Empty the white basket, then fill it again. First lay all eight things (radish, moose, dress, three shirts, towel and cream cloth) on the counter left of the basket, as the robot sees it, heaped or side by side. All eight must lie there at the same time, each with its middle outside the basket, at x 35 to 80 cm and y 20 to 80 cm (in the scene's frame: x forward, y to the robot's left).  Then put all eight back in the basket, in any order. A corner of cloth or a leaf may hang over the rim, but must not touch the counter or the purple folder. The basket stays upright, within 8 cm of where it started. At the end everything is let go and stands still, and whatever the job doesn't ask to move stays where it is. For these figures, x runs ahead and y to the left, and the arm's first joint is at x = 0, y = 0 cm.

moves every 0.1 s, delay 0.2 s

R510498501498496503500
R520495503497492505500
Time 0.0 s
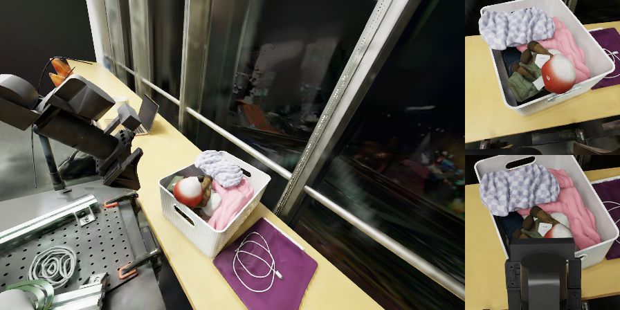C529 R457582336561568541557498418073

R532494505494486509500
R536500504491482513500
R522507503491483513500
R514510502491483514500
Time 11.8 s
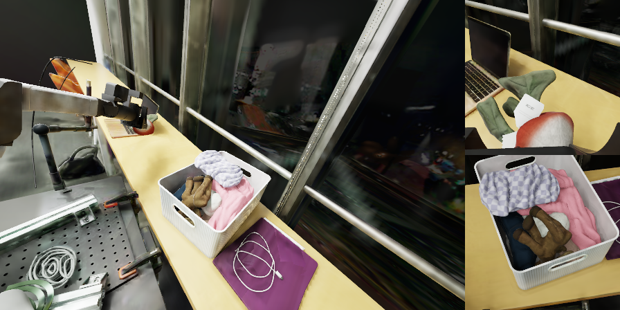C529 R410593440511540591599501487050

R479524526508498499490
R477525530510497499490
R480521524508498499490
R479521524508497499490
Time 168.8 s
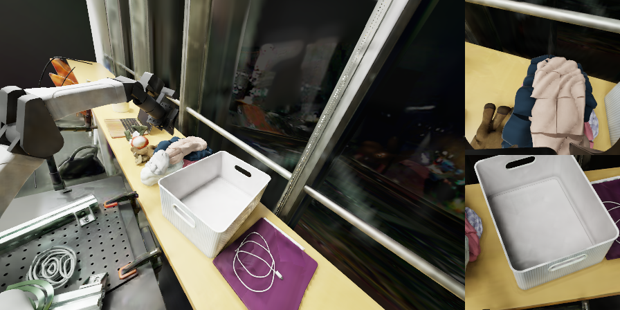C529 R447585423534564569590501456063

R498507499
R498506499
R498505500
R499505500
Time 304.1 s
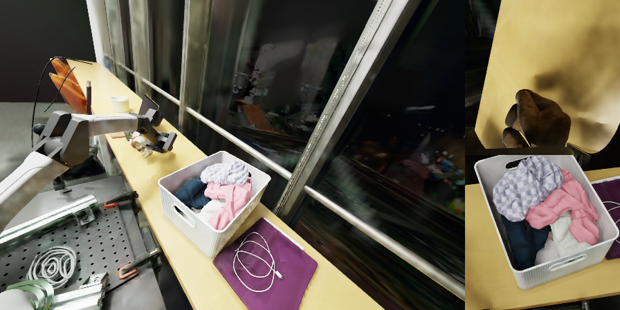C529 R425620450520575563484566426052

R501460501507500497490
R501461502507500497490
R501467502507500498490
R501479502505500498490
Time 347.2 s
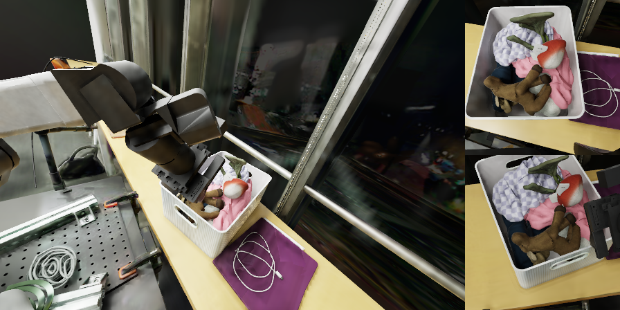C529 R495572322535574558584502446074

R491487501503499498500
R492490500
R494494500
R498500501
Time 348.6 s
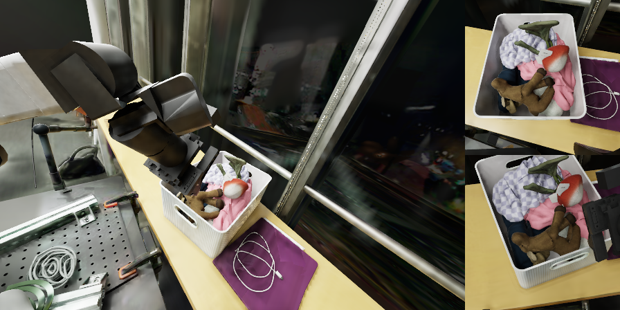C529 R492567322536572560585502447074

R501502500
R501502500
R501502500
hold
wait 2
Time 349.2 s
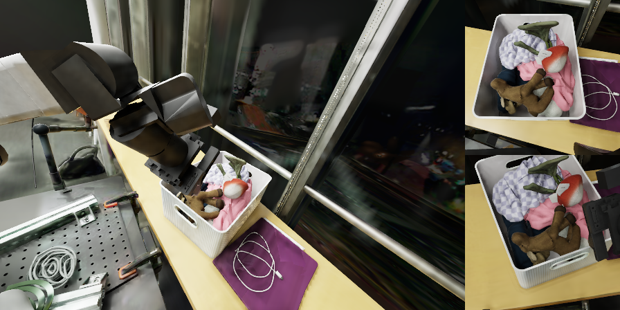C529 R492567323536572560585502447074

hold
hold
hold
hold
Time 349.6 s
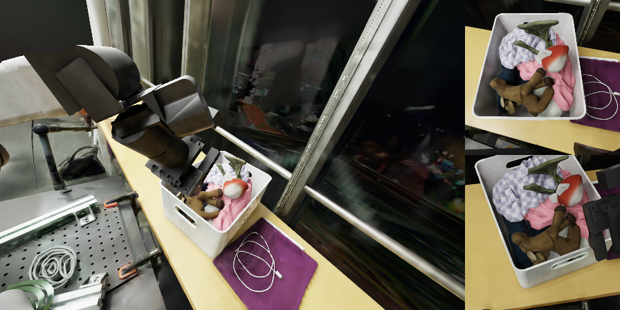C529 R492568323535572560585502447074

hold
hold
hold
hold
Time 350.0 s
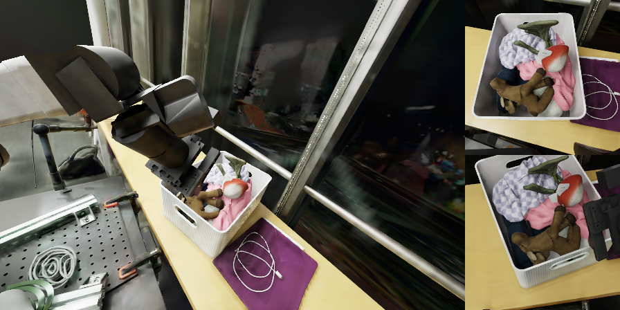C529 R492568323535572560585502447074

done
